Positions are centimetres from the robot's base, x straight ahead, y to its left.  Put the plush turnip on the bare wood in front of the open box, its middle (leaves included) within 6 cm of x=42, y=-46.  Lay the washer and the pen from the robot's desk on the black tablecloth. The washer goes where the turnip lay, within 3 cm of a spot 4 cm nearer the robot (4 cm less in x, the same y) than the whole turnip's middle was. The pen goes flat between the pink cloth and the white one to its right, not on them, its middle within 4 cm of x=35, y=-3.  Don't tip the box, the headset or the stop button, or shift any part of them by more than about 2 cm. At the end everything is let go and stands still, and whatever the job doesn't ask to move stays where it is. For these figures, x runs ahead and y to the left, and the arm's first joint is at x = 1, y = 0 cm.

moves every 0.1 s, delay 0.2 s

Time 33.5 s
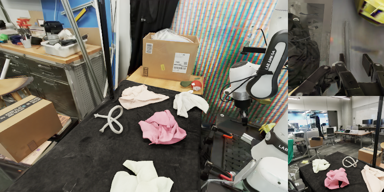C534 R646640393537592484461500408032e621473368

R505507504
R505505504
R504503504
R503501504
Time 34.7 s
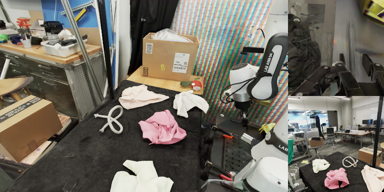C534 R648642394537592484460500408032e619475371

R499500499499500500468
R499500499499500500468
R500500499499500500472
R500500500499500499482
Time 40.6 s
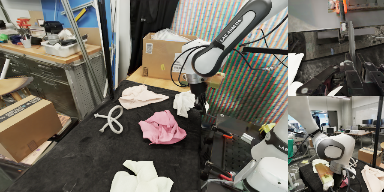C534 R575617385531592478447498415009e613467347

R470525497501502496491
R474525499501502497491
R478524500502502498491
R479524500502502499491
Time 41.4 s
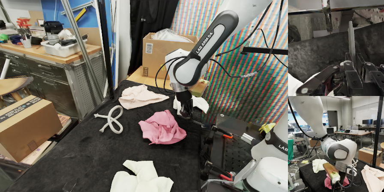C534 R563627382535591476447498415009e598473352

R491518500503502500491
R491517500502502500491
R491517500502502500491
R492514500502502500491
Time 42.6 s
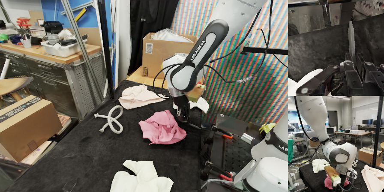C534 R561633382534591477446499416009e593477355

hold
hold
hold
hold
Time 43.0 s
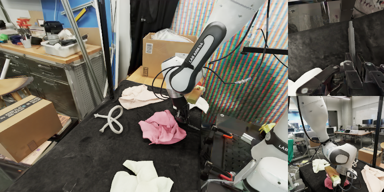C534 R560634382534591478446500416009e592478355

hold
R501499500500500500525
R501499500500500500525
R501499500500500500523
R501499500500500500514
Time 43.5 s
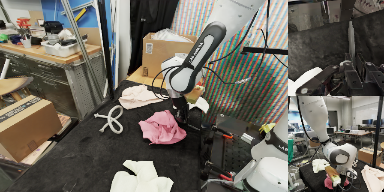C534 R560634382534591478446500416020e592478355

R501499500500500500505
hold
hold
hold
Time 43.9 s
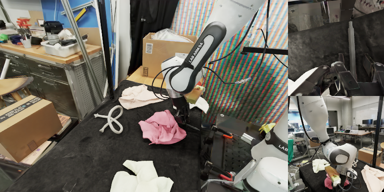C534 R560634383534591478445500416034e594476354

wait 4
R502483498
R503468497
R513451500501502500500
R522440502502505501500
R535451509505511502500
R544466513507516503500
R540482510505514502500
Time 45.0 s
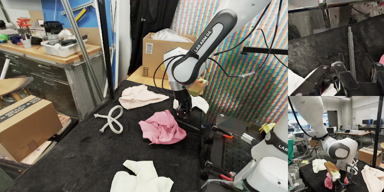C534 R562621384531592477441500419034e602472351

R541493512506515503500
R540499517508517504500
R535501516507515503500
R537500518508516503500
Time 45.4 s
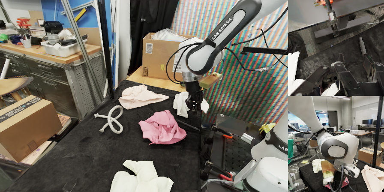C534 R573617389524594477428502431034e614467348

R538499520508517504500
R533499517508515503500
R536498518508516504500
R538498520508517504500
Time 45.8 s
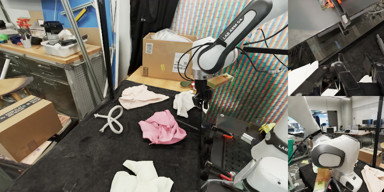C534 R584618395517596479416503445034e621466347

R534498517508515504500
R536500518508516504500
R538501519509518504500
R531501515507515503500
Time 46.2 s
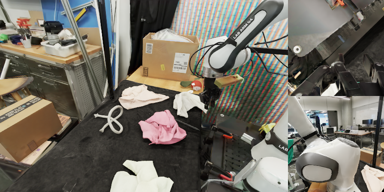C534 R594618400510598483408502461034e627465346

R534504515507514503500
R536508516508513503500
R532508515507511503500
R535515513506506502500
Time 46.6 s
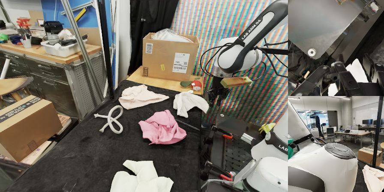C534 R604620406503599489403500477034e630465346

R536521513506502501500
R538526513506499500500
R534525511504498499500
R529527509503498499500
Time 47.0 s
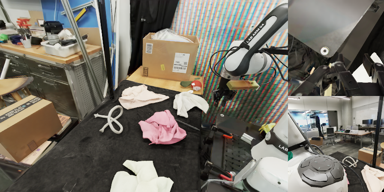C534 R611623409499600494401498484034e631465347

R523526507502497498500
R520526506502497498500
R516524505502496497500
R514521506501496497500
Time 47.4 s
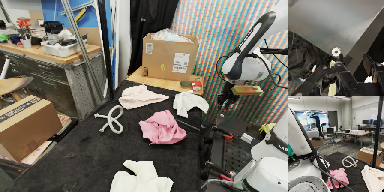C534 R619630410497600498401497486034e624467355

R512518507501496498500
R511515507501497498500
R510514507501497499500
R509514507501497499500
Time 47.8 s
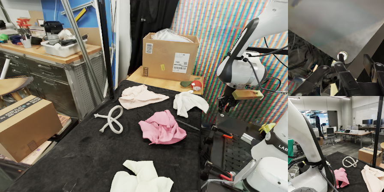C534 R621634410498600499401498485034e619470361

R509514506501497499500
R507511506500497499500
R506509506500497499500
R504506506
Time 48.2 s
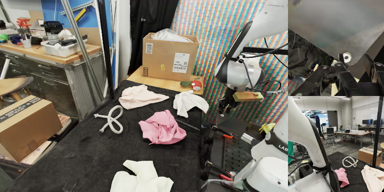C534 R623637410498600499401498485034e618471364

R503505506
R502505505
R502505505
R503504504
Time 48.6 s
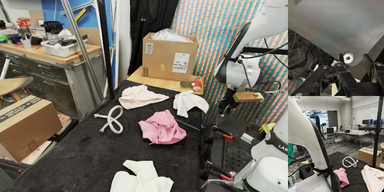C534 R623637410498600499401498484034e618472365

R503503503
R502502502
hold
hold
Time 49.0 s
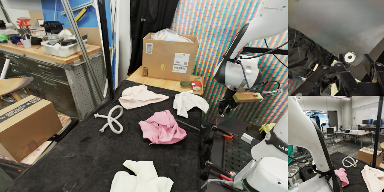C534 R624638411499600499402499482034e618473367

hold
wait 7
R499503501
R499507502
R500509504
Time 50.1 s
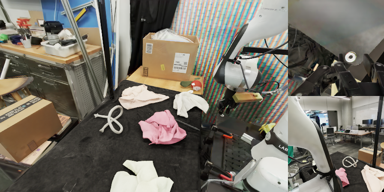C534 R624638412499600500402499482034e618473368

R501511504
R502511504
R502510503
R501510502
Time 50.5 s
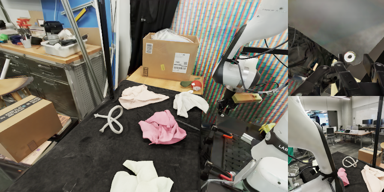C534 R624640412498600500402498483034e618474369

R501509502
R501509501
R501509501
R501508501
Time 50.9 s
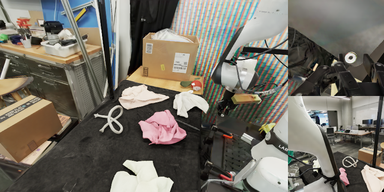C534 R624641412499600500402499483034e618475372

R501508502
R501507502
R501506502
R501505501
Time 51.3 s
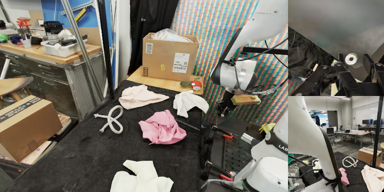C534 R624642412499600500402499483034e618476373

R501504501
R501504501
R501504501
R501504501
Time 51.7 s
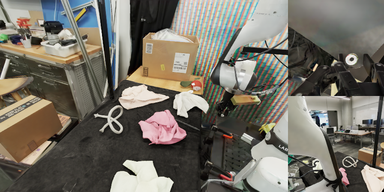C534 R624643412499600500402499482034e618476374

R501504500
R501504500
R501504500
R501504500
R501504500
R501504500
R501502500
R501501500
R501501499499500499486
R501501499499500499486
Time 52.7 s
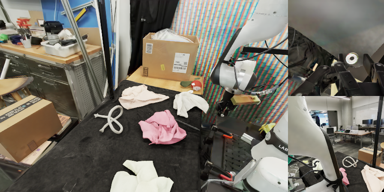C534 R624643413499600500402499482034e618476374

R501501499499500499489
R502500497
R502499496
R501499496
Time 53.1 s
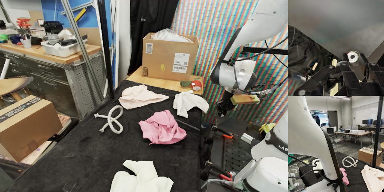C534 R624642413499600501402499482020e618476374

R500499496
R499499496
R499499496
R498499496
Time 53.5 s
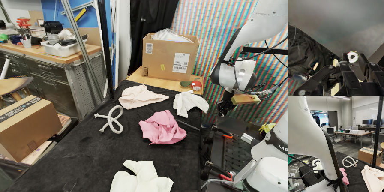C534 R624642414500600501402500481020e617476373

R498498495
R498496495
R498494495
R498492495
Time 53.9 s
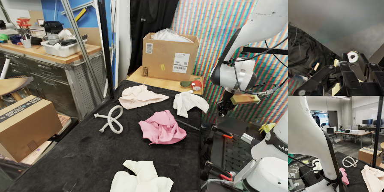C534 R624642414500600500402500482020e616476373

R498488496
R497485496
R496481497498501503500
R494479498496501505500
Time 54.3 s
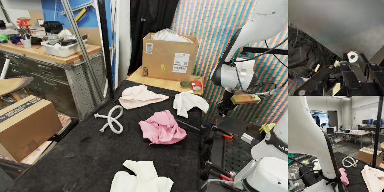C534 R625642413501600499402501482020e616476372

R494475498493501507500
R494471498490501509500
R494476500493501507500
R494481503497501506500
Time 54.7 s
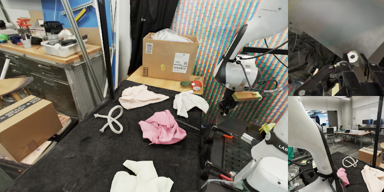C534 R625638411498600491402497482020e617473367

R493488503499501504500
R492492502
R493494502
R494494503
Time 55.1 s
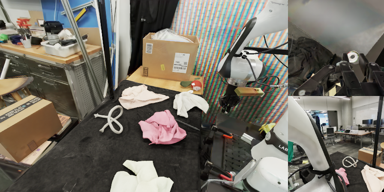C534 R625635412495599487402493483020e620471364

R495494503
R496495503
R498497501
hold
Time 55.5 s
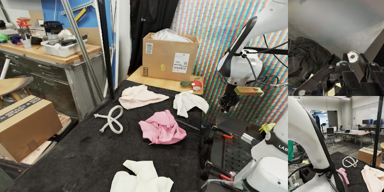C534 R624634412494599487402492483020e621471363

hold
hold
R502501499
hold
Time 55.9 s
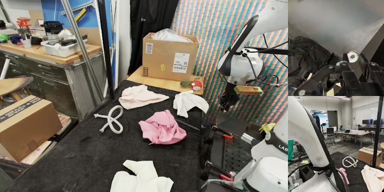C534 R624633412493599488402491484020e621470362

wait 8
R492487501496499498500
R484474503491499496500
R470457504485499494500
R458445505481500493500
R453452499487499494500
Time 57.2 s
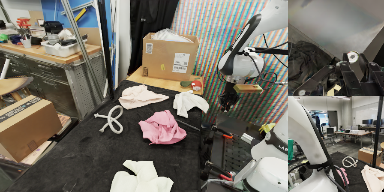C534 R623630411497598480402493482020e622469361

R452465494494498496500
R453478486499497498500
R465488485
R465492482501498500500
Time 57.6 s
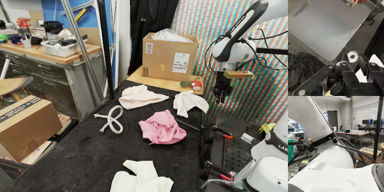C534 R608617410503595468402496480020e624467354

R464495478502498501500
R458495474503497501500
R463496478503498502500
R461497479504498502500
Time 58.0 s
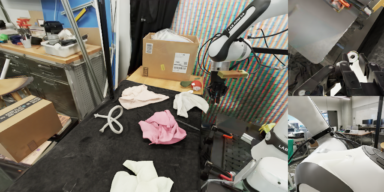C534 R599616405505595468403497477020e624466351

R459498479505498503500
R454498477506498503500
R460498480505499503500
R459498479504499503500
